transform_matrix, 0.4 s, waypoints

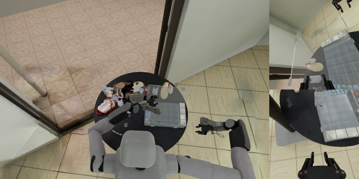R 271 -444 167, 15 54 -83, 97 -26 0, 30. L 462 -136 270, 49 -70 -52, -67 8 -74, 41. Camera -106 22 1327, 53 1 -85, 1 -100 -1
right matrix: 0.215 0.965 0.147 0.271 0.798 -0.261 0.543 -0.444 0.563 0.001 -0.827 0.167; gripper: 0.030
left matrix: -0.558 -0.669 0.492 0.462 -0.712 0.081 -0.697 -0.136 0.426 -0.739 -0.521 0.270; gripper: 0.041

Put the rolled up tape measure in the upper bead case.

right matrix: 0.216 0.965 0.148 0.271 0.798 -0.262 0.542 -0.445 0.562 0.001 -0.827 0.167
left matrix: -0.537 -0.705 0.464 0.416 -0.718 0.094 -0.690 -0.090 0.442 -0.703 -0.556 0.227; gripper: 0.042
